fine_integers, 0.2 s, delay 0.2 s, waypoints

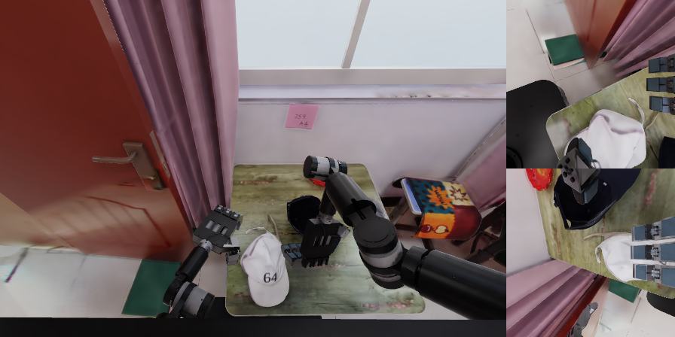R 459 -195 267, 82 29 -50, 53 -71 46, 86, tips -112 -51 140, -138 -147 137, -114 -168 136, -89 -187 129. L 399 94 244, -26 14 -96, 93 31 -21, 114, tips -111 41 144, -162 175 127, -136 197 129, -110 216 121. Base. Camera 43 -2 1088, 66 1 -75, 0 -100 0
45890,-19523,26746,23731,11373,15069,8574,-11183,-5105,13953,-13795,-14701,13654,-11352,-16783,13650,-8872,-18729,12874,39865,9412,24365,-16941,-22910,618,11400,-11104,4133,14420,-16218,17539,12724,-13609,19696,12926,-10959,21594,12125,0,0,0

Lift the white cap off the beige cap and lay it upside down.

44285,-20456,27052,22381,13584,13836,8543,-11247,-5153,13922,-13785,-14689,13654,-11356,-16787,13645,-8842,-18689,12878,39907,9454,24342,-16855,-22824,494,11400,-11176,4131,14414,-16273,17616,12798,-13532,19607,12976,-10868,21480,12186,1,-3,-9
